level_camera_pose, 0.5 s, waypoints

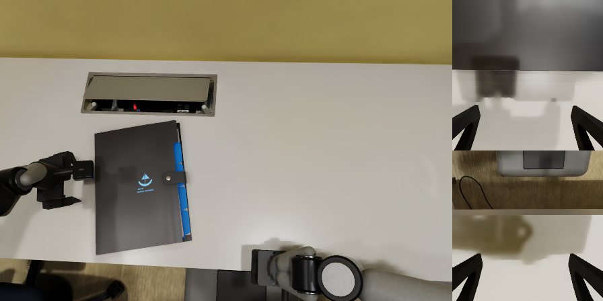R 86 727 -49, 1 100 -2, -100 1 5, 80. L -423 750 147, 16 99 2, 15 -1 -99, 84. Camera 801, -4 95 30, 100 5 0
R522682238501600498400501505080 L394688287516599502515499401084

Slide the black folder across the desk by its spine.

R521682238501600499400501505080 L395693288516599502515500401086
